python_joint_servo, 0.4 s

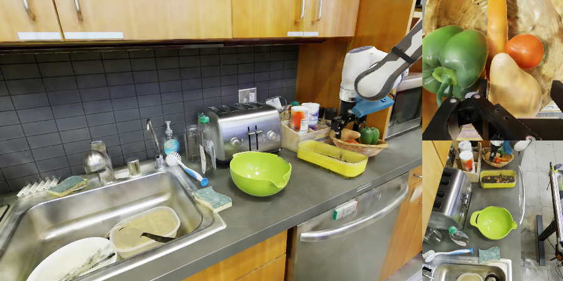R joints -80 22 50 -128 -51 149 23, 510 -304 84, 14 -25 -96, 26 94 -21, 75. Camera -4 573 403, 85 -41 -34, -45 -89 -6
arm.servo_j([-1.395, 0.387, 0.874, -2.226, -0.895, 2.599, 0.394])
arm.gripper.move(0.075)

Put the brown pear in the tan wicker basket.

arm.servo_j([-1.456, 0.319, 0.946, -2.255, -0.802, 2.591, 0.332])
